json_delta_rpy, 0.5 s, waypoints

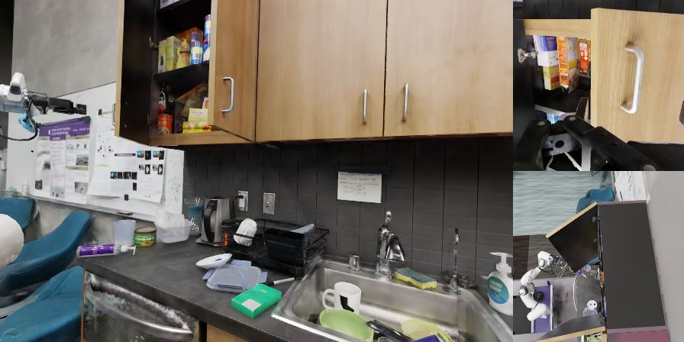R 454 476 599, 88 -48 0, 48 88 1, 89. Camera -70 -498 381, 91 41 0, 41 -91 3

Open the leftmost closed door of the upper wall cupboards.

{"arm": {"position": {"x": -5.6, "y": -3.4, "z": 1.0}, "rotation": {"roll": -0.6, "pitch": 0.5, "yaw": -0.2}}}
